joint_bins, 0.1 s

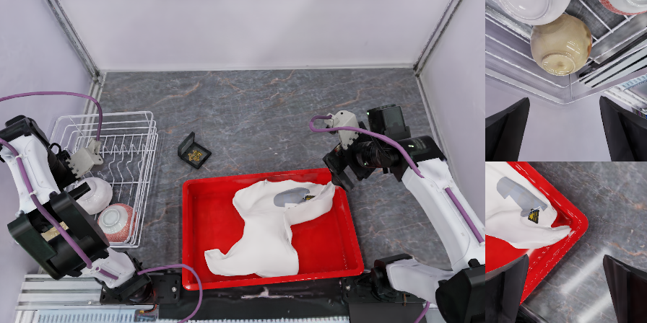R joints 12 68 61 -52 -17 -29, 257 -213 177, 42 40 -81, 72 -70 3, 85. L joints 37 87 77 -78 -4 87, 189 502 164, -2 8 -100, -78 -62 -3, 75. Camera -152 15 957, 48 3 -87, 0 -100 -3

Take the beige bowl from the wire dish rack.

128 128 128 128 128 128 255 131 129 123 134 128 132 224
